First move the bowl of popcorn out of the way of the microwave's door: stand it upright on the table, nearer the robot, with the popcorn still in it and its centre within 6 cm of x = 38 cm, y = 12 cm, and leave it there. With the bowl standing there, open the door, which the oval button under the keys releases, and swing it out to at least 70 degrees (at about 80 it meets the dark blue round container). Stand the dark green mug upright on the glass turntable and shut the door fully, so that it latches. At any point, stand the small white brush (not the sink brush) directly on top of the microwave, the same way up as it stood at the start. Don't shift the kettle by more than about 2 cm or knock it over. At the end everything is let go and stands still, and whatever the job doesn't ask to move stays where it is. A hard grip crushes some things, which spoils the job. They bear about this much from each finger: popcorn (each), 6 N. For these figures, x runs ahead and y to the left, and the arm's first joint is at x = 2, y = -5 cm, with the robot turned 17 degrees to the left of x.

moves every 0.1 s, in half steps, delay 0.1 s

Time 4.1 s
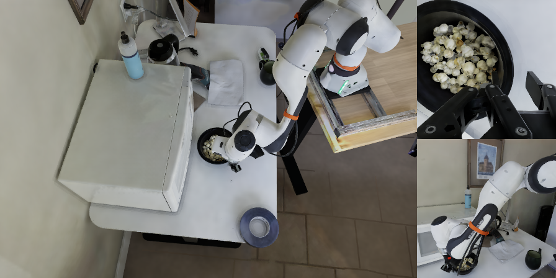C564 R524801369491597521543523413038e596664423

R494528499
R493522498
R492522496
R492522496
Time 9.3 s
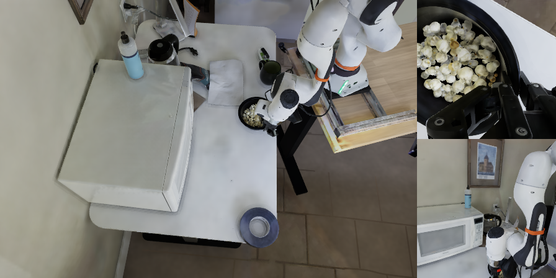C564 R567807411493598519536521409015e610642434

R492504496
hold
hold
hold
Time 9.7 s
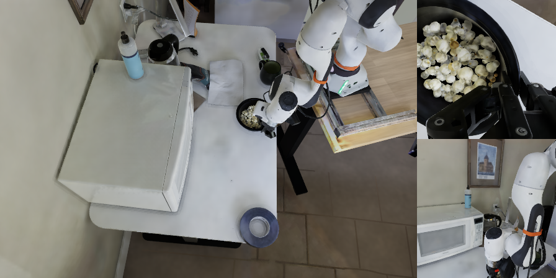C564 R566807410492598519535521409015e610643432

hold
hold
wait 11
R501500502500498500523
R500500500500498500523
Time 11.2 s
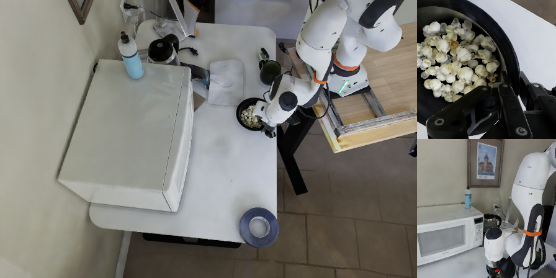C564 R566808410492598520535522409015e610643432

R500500500500500500523
R500498500500500500515
R499498498500500500505
hold
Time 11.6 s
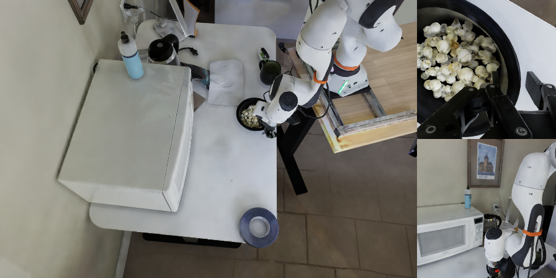C564 R566808411492598520536522409038e610643433

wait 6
R501474494
R503448487
R502412496498506501500
R500382510498510501500
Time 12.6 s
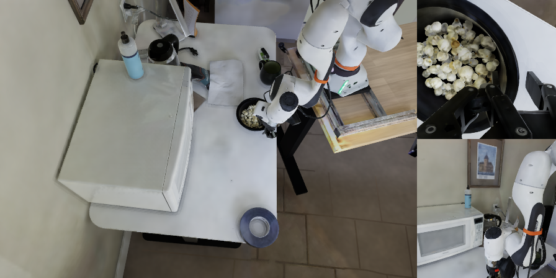C564 R566804409492597521535523409038e613640435

R495388563497526503500
R490402611498540504500
R486424648497550505500
R484440665497558505500
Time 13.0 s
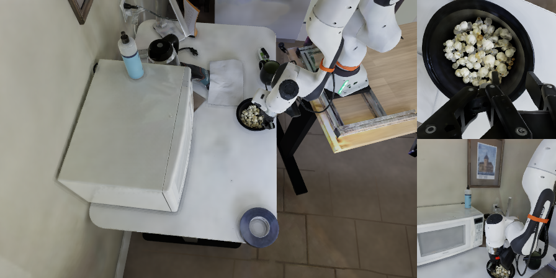C564 R562790421492597523520524405038e620632446

R484448665495562507500
R483450658495562507500
R487452652495564507500
R487454649495564509500
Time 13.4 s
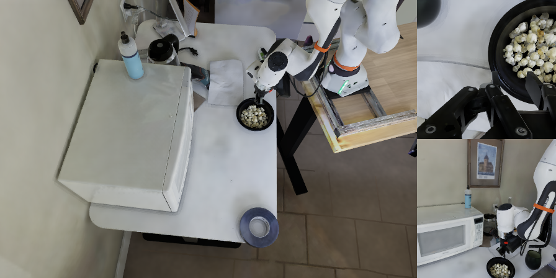C564 R557783447497597525490524404038e625628457

R497462646495566509500
R504468646495566509500
R518480647498566510500
R527486648498564510500
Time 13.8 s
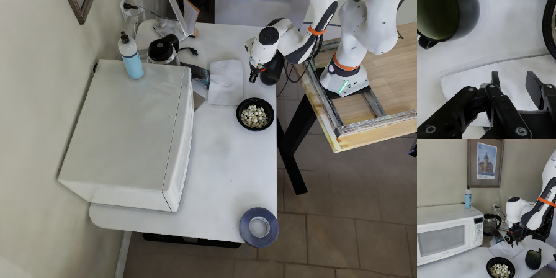C564 R556779471501597524458523412038e629626466

R541498647498564510500
R551506646499564511500
R559518640497564513500
R561526633497562515500
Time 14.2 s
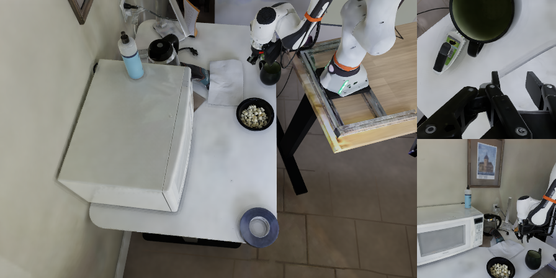C564 R563779495507597524431522431038e631625472

R561542620499556514500
R560556613499550514500
R552566589500536510509
R543570573501524507509
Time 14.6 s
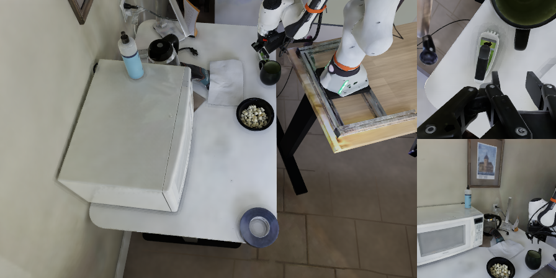C564 R573784512508597521415517451040e629627476

R527560550501516504508
R518550535501510504500
R506534523501506504500
R495520517502504506500
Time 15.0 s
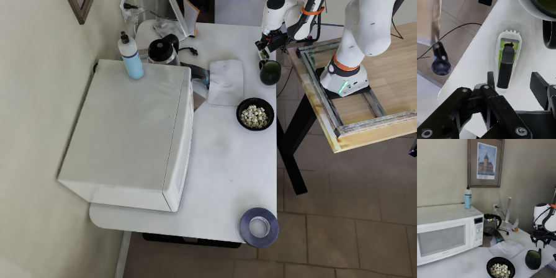C564 R578792518509598520412517456048e621630477

R490510513502504506500
R487504513502504506500
R486502511502502506500
R486502511
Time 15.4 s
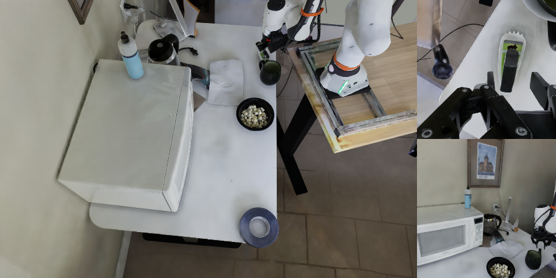C564 R578793518508598520411517457048e618631477

R489502509
R492504506
R494502502
hold
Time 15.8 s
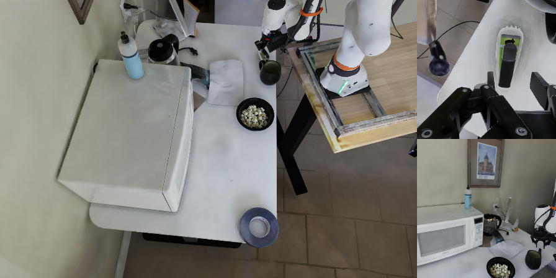C564 R577793520507598521411515457048e617631477

hold
hold
hold
hold
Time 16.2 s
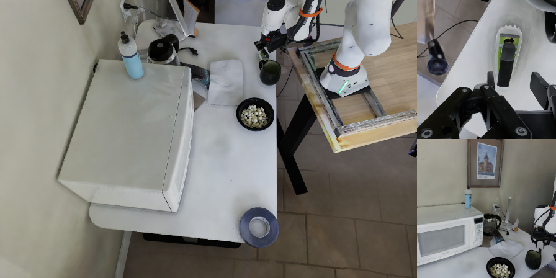C564 R577793520507597521411515457048e615632477

R499514506500504500500
R499528514500506500500
R498542517500506500500
R499550518499506498500
R500550516499506498500
R499544511
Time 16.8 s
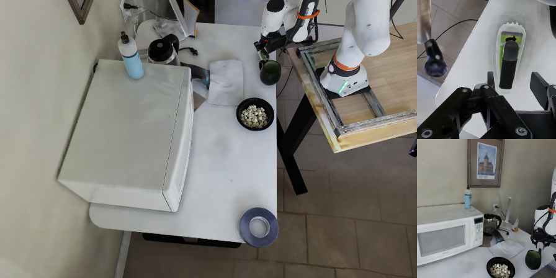C564 R577798522507597521410515459048e610635477

R499538508
R498532507
R498528504
R498526504
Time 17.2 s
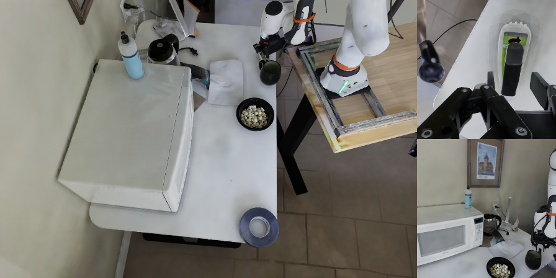C564 R577802523507597522410516459048e604639477

R500526503
R498524501
R499518498
R499512498
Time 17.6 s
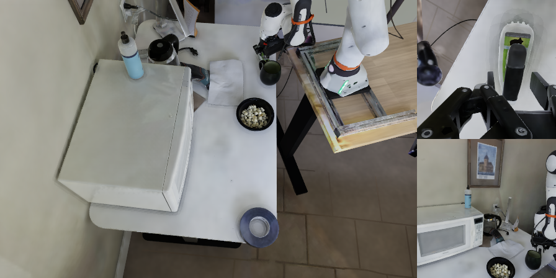C564 R577805524508597522410516459048e602641477

R497508497
R497506497
R497506497
R499506498
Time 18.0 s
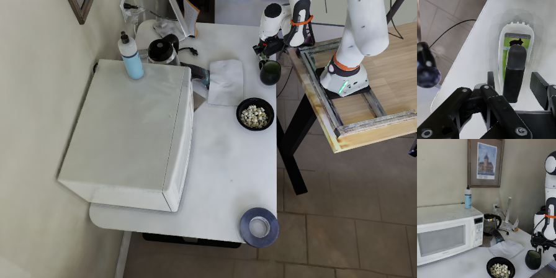C564 R577805524508597521410516460048e601642478

hold
hold
hold
hold
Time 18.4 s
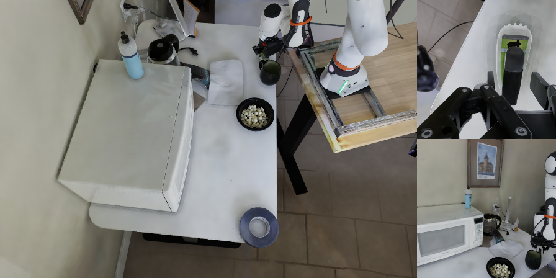C564 R577806524508598521409515461048e601642478

hold
hold
hold
R500498500500500500460
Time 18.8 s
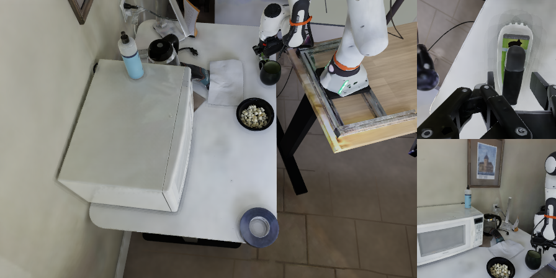C564 R577806524508598521409515460048e601642478

R500498500500500500460
R500498500500500500460
R500498500500500500465
R500498500500502500475
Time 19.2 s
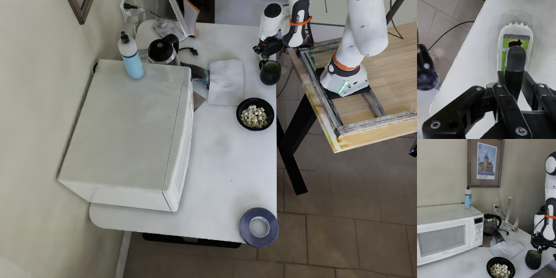C564 R577806524508598521410515460020e601642478

R500498500500502500480
R500498500500500500480
R500498497500500500480
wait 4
R499472498
R499446498
R491400502500496500490
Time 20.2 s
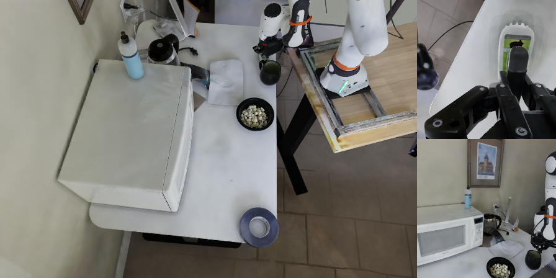C564 R576805524507598521409515461019e604640478

R487360503499494498490
R477330490499490498490
R471316474497486500490
R461324442496478501490
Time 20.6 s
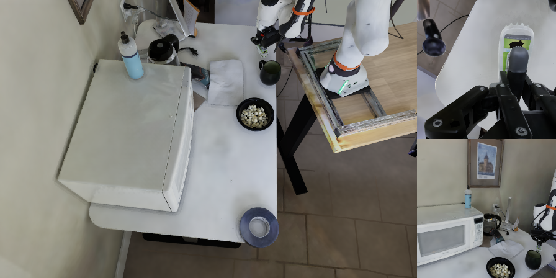C564 R570786526508597523411517458019e621630478

R455338418496472501490
R449362395496466501490
R444382380497464500490
R439396374499464498490
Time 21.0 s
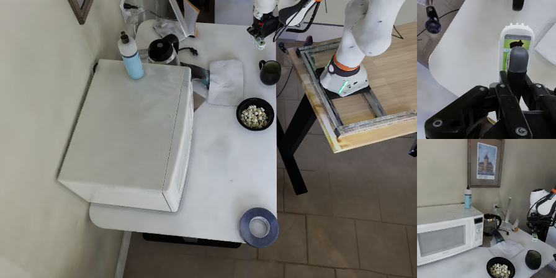C564 R560764513502598522419515444019e644624477

R435402375500466497490
R428404379500468497490
R424404384500468497490
R421404386502468496490
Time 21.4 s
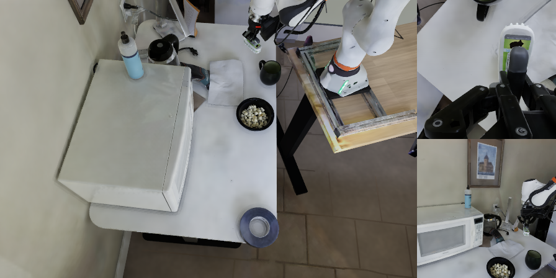C564 R550750493498598521430514430019e653623477

R421404386502468496490
R420404388502468496490
R418406386502468496490
R412410388503466495490
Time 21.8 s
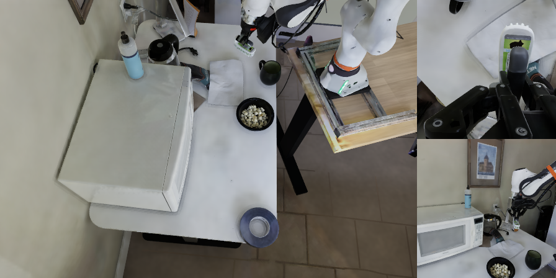C564 R538735475493598520443513419019e652623475

R405418389503466495490
R392430392505466493490
R380440393505468493490
R366454398506462495490
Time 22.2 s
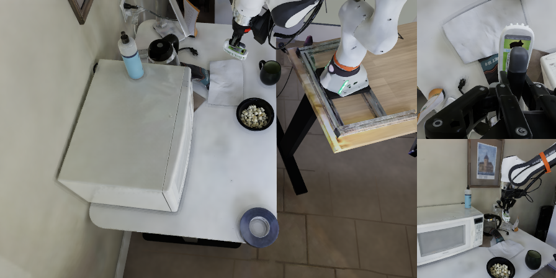C564 R526722457489598518460512409019e646623471

R354464399506454495490
R344480405508450494490
R337490410508448494490
R330500416508446494490
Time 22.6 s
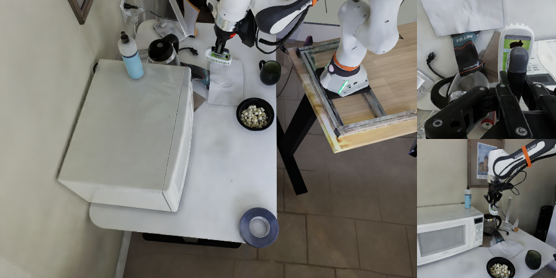C564 R507715442484598515484512402019e631626462

R324508419508446494490
R321512421507446497490
R318516424507446497490
R319518425507448497490
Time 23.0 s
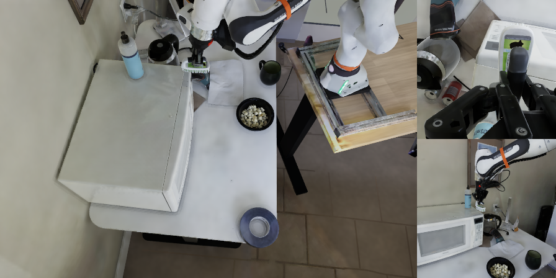C564 R485715429480597511513513402019e613634453

R319518425506448495490
R339532435505454496490
R357544444503458497490
R389556461503472500490
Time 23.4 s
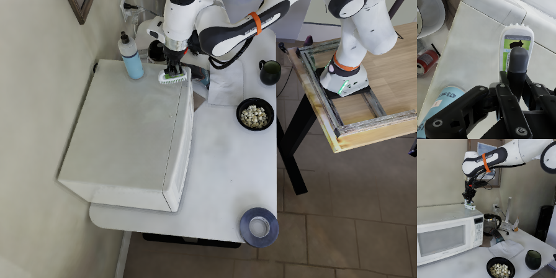C564 R464717419480598507538514408019e596649447

R421570476503486500490
R450568486503494500490
R471558493
R481536495
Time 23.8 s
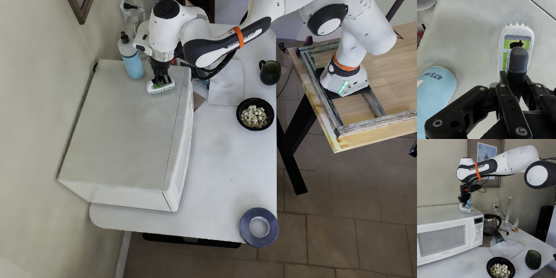C564 R457727417480598507544515411019e587660445

R483518495
R485510497
R485508497
R486512499
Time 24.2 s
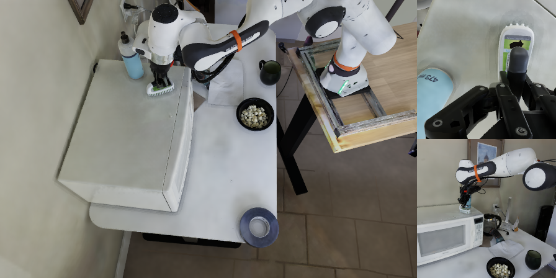C564 R456727416480598507544515411019e586662444

R486512499
R489512499
R489510499
R492506499
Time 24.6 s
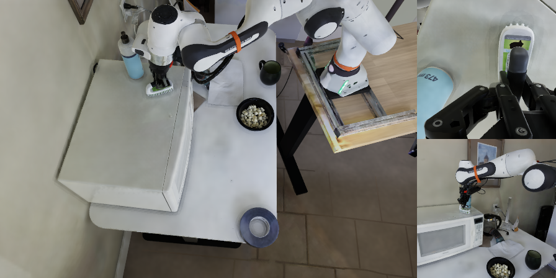C564 R455728416479598507544515411019e586663444

R497506500
R500506500
R502506499
R502506499
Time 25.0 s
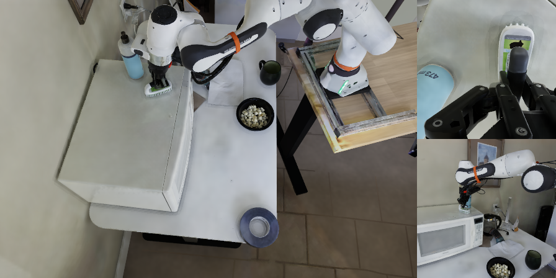C564 R454728416479597507544516411019e585664444

R503506500
R503506500
R503506500
R503504500
R503504500500502500525
R503504500500502500525
R503504500500502500525
R503500500500502500516
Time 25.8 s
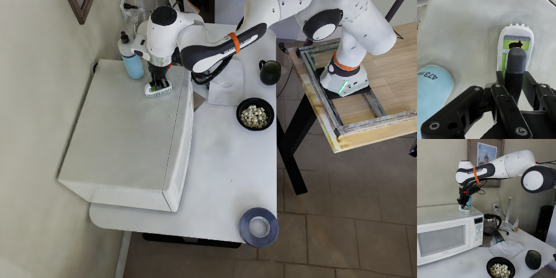C564 R454730416479598507544516412037e585664444

R503492500500502500507
R503486500
R504486502
R504486502
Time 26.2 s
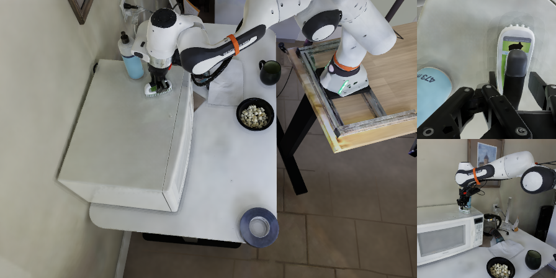C564 R454730416479598507543516411044e585664444

R504488502
R504492502
R504498502
R506502501
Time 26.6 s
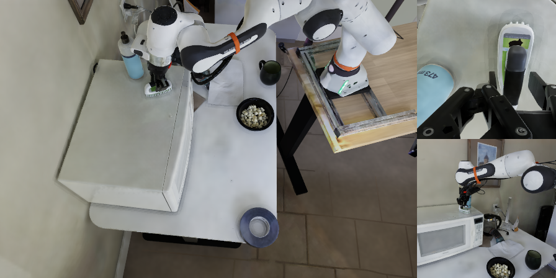C564 R454728416478597506543516411044e585663444

R511478501
R517452499
R543432499497510500494
R567424500494518502494
R585446503491526502491
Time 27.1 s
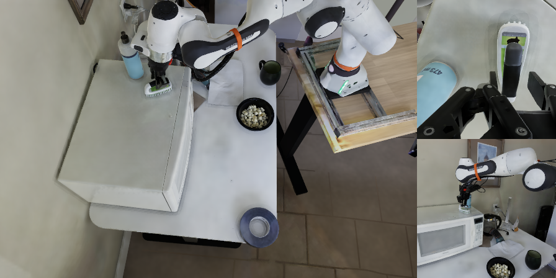C564 R456721415478597506540514409038e588659445

R596472510491528502500
R593496517491530505492
R593510523491530505495
R614516526488538507487
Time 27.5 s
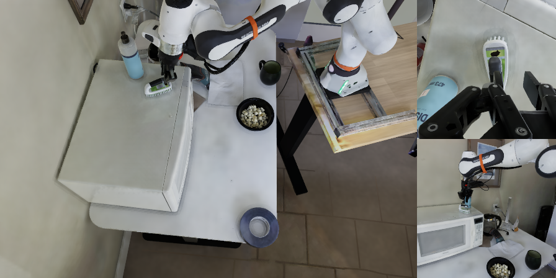C564 R467716415477597503525509404029e599646447

R634516528485548510490
R647518533482554512483
R654522535482556512490
R645534537480556514483
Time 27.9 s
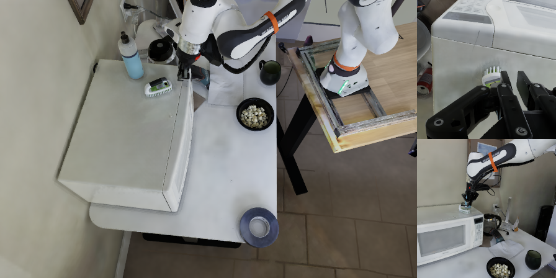C564 R482719417474597501499501400009e613635451

R632546540480556514491
R613572545484540515493
R597596547488522517500
R573624552491510518500
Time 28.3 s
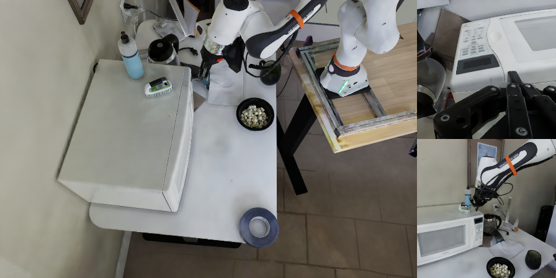C564 R498728423468595499475491403000e625628457

R551644554493504516500
R528656554494502515500
R509662552495500517500
R490668544495500517500
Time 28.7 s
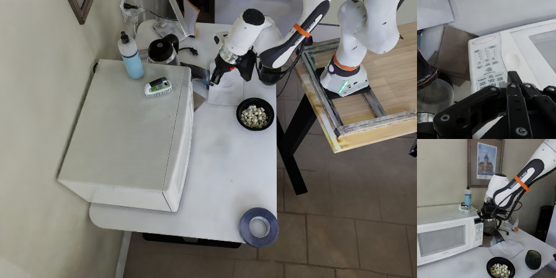C564 R506750430462592496473485405000e623629457

R478672536495500517500
R466674522497500518500
R459674510495498519500
R457652501497498518500
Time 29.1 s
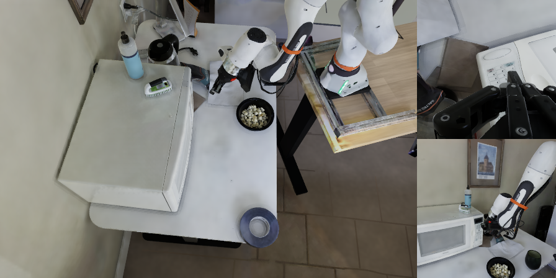C564 R506774435455589494472480406000e608638452

R454632494497498518500
R451594493499498514500
R453566489499498511500
R458536493499496508500
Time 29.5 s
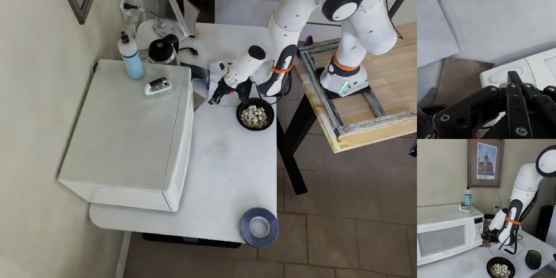C564 R504791435451587493473477407000e595649447

R465516495499498508500
R472506497501498507500
R477502498499498506500
R480502498
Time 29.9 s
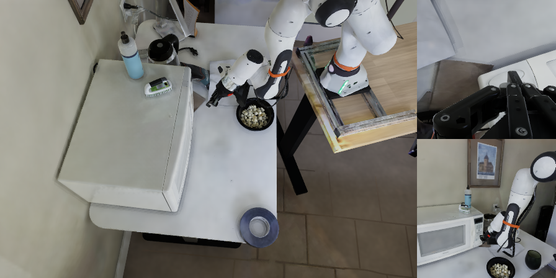C564 R502793434449586492473476407000e592653446

R480504498
R483504498
R489506499
R493504501
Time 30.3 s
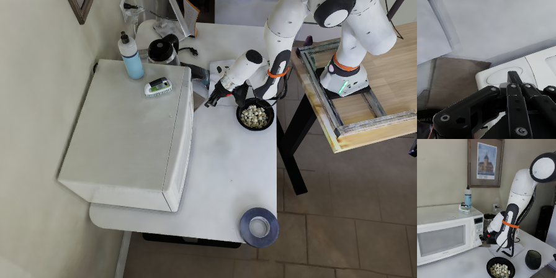C564 R500793434448585492474475407000e591654447

hold
hold
hold
hold
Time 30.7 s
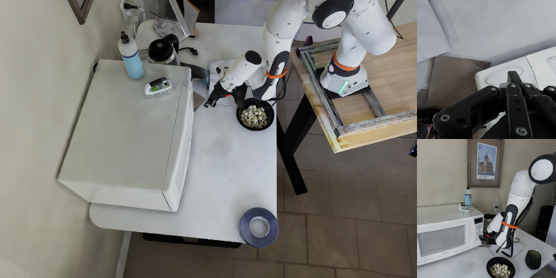C564 R499794434447585492475475406000e591655447

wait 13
R504500499
R506500501
R506502501
R493524501
R481546502
R466570502
R454586504
